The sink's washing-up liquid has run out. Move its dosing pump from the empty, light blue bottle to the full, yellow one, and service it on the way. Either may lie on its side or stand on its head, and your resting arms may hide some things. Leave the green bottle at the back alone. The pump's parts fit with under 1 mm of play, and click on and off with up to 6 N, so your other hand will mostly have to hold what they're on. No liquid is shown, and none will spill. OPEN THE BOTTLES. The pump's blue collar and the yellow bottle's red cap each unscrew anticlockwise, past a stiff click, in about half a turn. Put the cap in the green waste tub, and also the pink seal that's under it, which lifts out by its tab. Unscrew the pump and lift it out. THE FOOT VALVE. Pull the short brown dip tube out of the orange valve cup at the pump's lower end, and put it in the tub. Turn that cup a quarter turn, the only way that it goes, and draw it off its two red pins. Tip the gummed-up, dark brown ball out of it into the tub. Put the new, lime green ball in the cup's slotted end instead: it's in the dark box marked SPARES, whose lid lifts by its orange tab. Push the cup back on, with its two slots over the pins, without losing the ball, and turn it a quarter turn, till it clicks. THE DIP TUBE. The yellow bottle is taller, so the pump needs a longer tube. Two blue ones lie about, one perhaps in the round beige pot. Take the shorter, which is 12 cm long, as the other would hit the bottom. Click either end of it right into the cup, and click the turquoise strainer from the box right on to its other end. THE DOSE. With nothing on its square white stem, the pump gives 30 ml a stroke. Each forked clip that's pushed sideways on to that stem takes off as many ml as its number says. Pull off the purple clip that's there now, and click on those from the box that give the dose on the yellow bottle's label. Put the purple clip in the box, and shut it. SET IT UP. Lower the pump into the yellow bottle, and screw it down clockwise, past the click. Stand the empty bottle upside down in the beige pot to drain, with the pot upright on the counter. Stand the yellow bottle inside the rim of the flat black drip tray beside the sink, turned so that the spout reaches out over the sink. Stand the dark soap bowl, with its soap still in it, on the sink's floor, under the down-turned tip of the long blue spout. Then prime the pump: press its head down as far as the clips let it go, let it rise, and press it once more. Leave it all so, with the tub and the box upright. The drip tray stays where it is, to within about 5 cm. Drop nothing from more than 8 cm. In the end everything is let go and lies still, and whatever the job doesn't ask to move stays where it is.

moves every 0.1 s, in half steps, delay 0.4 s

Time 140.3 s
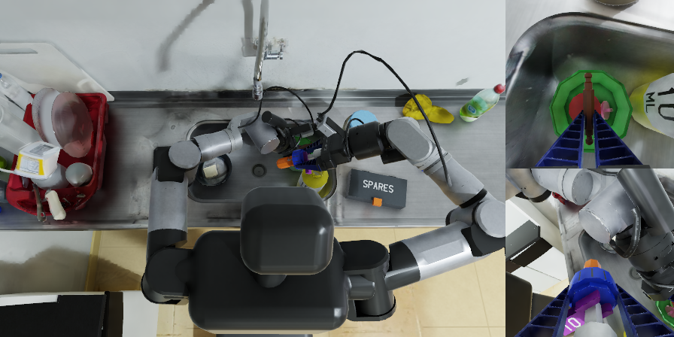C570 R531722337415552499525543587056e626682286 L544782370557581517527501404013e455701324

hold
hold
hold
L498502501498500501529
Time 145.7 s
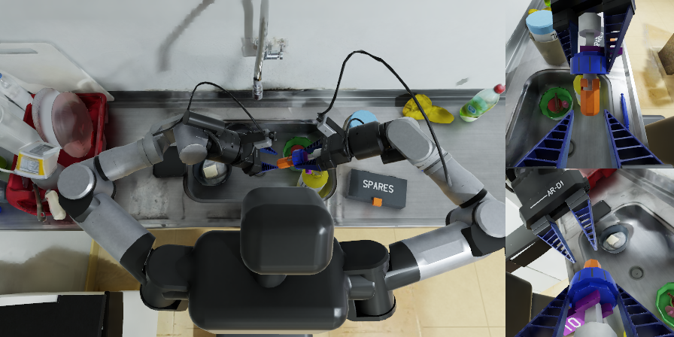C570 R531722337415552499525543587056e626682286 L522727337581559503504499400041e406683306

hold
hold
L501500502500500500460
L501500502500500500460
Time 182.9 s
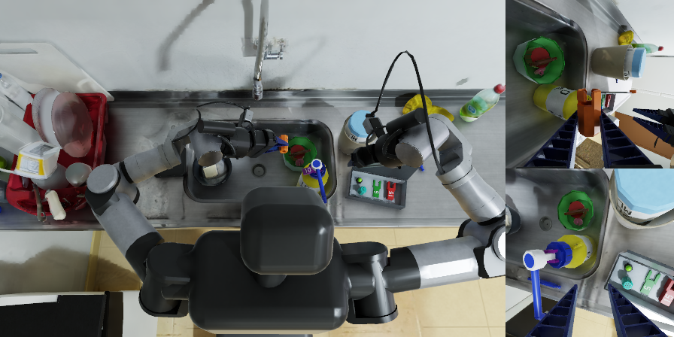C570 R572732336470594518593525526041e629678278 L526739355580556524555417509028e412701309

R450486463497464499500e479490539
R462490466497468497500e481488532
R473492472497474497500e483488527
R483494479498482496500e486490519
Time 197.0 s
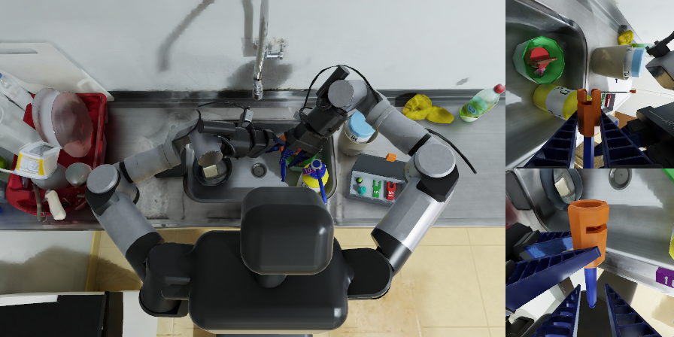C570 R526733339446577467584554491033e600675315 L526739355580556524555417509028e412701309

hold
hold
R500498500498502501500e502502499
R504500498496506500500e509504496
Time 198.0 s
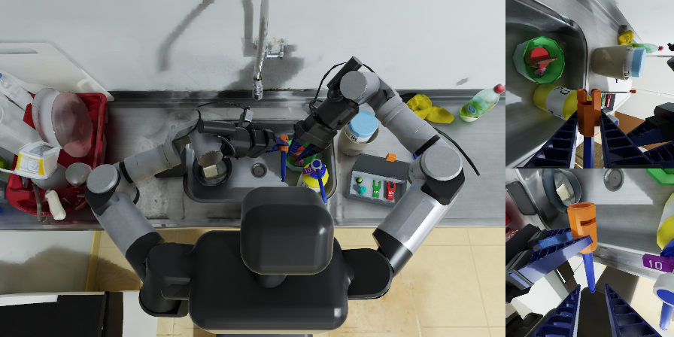C570 R529730340445578469583552480033e603674312 L526739355580556524555417509028e412701309

R538500493486540486500e539510464
R540500492486542486500e539506460
R543502493487542484500e537504459
R545502494489544483500e534502457
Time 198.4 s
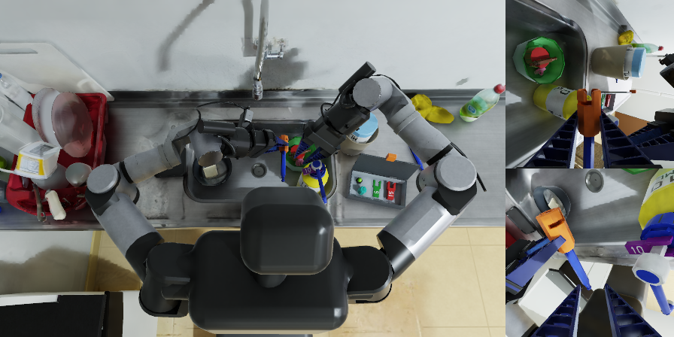C570 R536730339445579475579542456033e610676307 L526739355580556524555417509028e412701309

R545500494489544483500e533498456
R545500494490544482500e529494455
R545500494491542484500e527492456
R543500493494540485500e523490458
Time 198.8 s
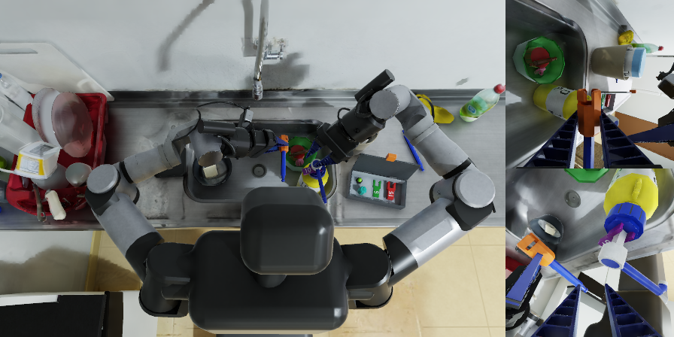C570 R545730338448584485564527428033e618676299 L526739355580556524555417509028e412701309

R539500495496538484500e519490462
R534498494496534486500e515488468
R530498494497528488500e510488472
R524500496498522490500e509490479
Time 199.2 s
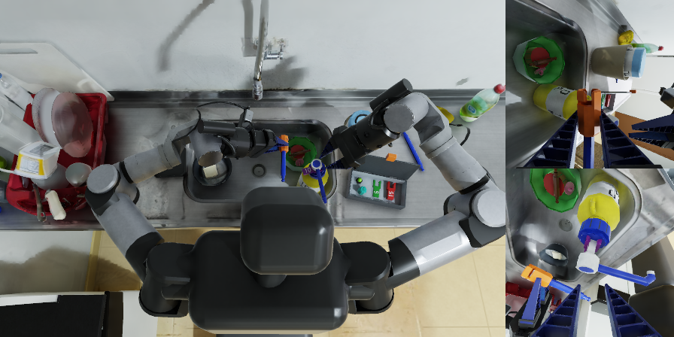C570 R555730337455589495540514409033e623675290 L526739355580556524555417509028e412701309

R516500498500516494500e505494485
R510500498498510496500e502496490
R504502500e501498497
hold
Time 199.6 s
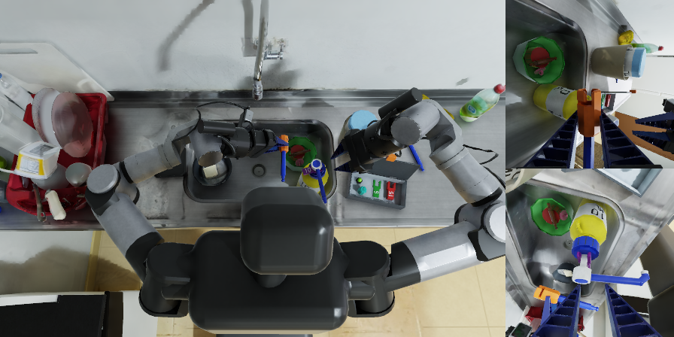C570 R561729336463593501520509403033e626673284 L526739355580556524555417509028e412701309

hold
hold
hold
R502502499500502500500e501500497
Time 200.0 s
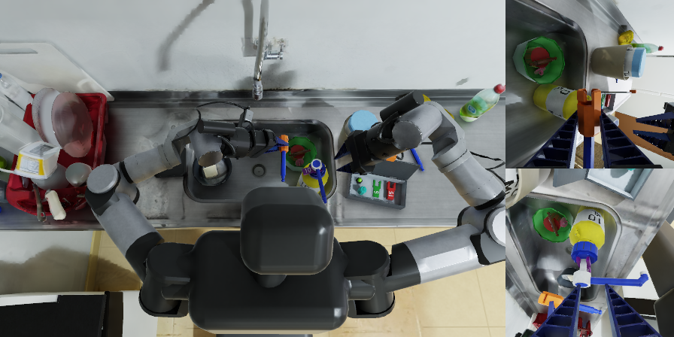C570 R562729336465593502517509402033e626672282 L526739355580556524555417509028e412701309

R506508500497508499500e501500497
R513516499494516496500e502504495
R518524497492522492500e504506494
R522530495490528491500e505508491
R527536493487532490500e506508489
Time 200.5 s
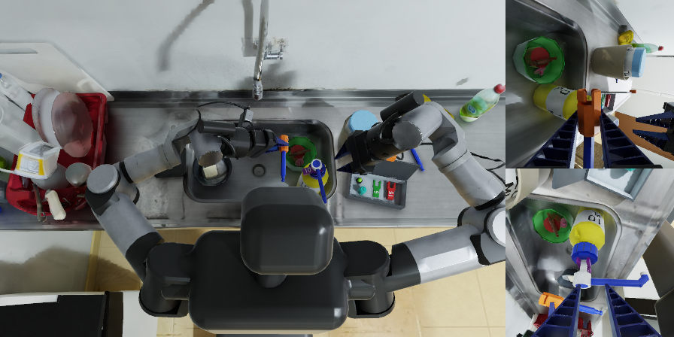C570 R563730336465594502514508401033e627672282 L526739355580556524555417509028e412701309

R531540491487538490500e507508486
R535540490488542488500e508510484
R538542486488544488500e506510484
R540542486488544488500e508508482
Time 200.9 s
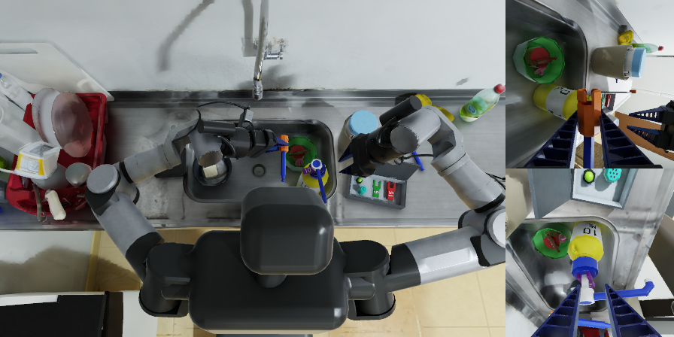C570 R568736336472596502493500400033e627674280 L526739355580556524555417509028e412701309

R540542486488546488500e506506484
R540540486490548487500e506506482
R539538484493546488500e506506482
R537534485495542487500e506504482
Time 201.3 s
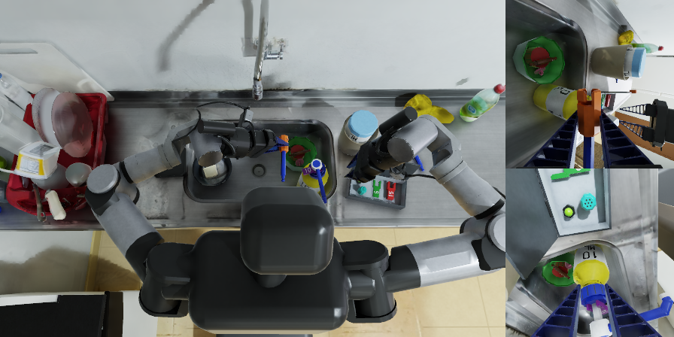C570 R576745334481598501460493408033e629676277 L526739355580556524555417509028e412701309

R536532483495540489500e505504485
R532528484496538491500e504502483
R529524486498534490500e504500488
R523518488499528492500e502500490
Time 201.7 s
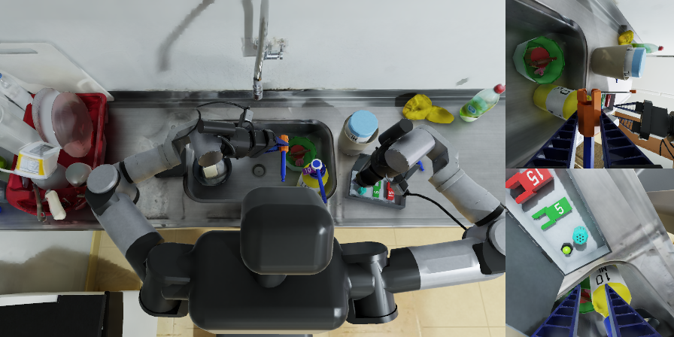C570 R584753331491600500430494428033e630677274 L526739355580556524555417509028e412701309

R518514490500522494500e502500490
R515510494500518496500e501500493
R508506494499510498500e500500496
R503502497e501500497
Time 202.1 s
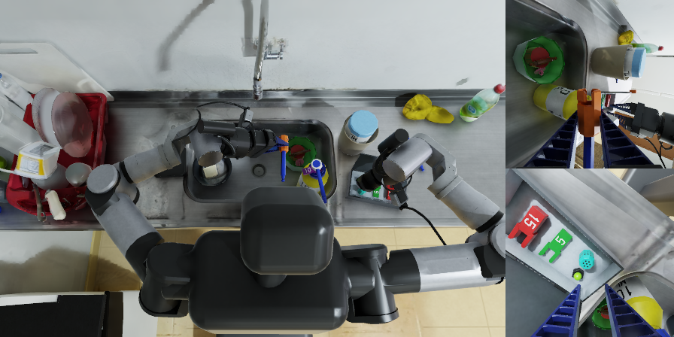C570 R591758329498600500414498449033e631677271 L526739355580556524555417509028e412701309

hold
hold
hold
hold
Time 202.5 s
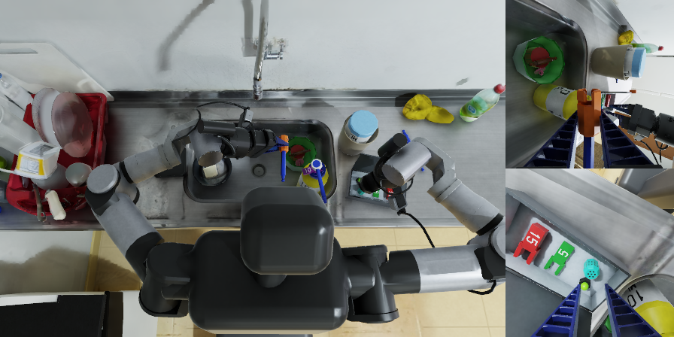C570 R593759328500600500410500456033e631678270 L526739355580556524555417509028e412701309

R502522499500494500500e503516501
R502566499500484500500e503548503
R498578494498484501500e503556503
R495542493498492501500e501530502
R497510499
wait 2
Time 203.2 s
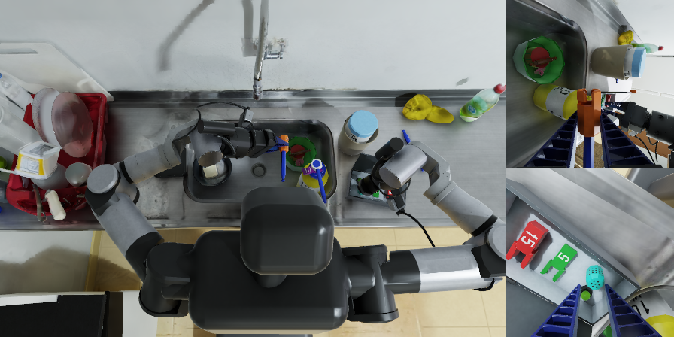C570 R593770327501600500414500449033e631683271 L526739355580556524555417509028e412701309

hold
R499500498500500500467
R500500500500500500467
R500500500500500500477
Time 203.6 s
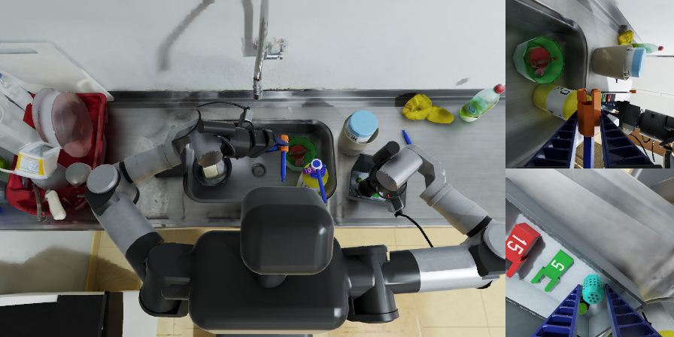C570 R593770327501600500414501448033e631685271 L526739355580556524555417509028e412701309

R500500500500500500477
R500500500500500500477
hold
hold
